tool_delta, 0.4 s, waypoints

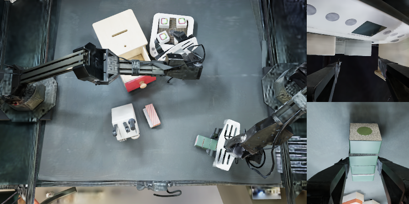R 185 929 97, -25 97 8, -32 0 -95, 37. L 28 895 476, -43 51 75, -84 9 -54, 52. Camera 964, -1 97 25, 100 1 0

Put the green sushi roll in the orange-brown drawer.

R491498467499501501494 L469502481500501500500
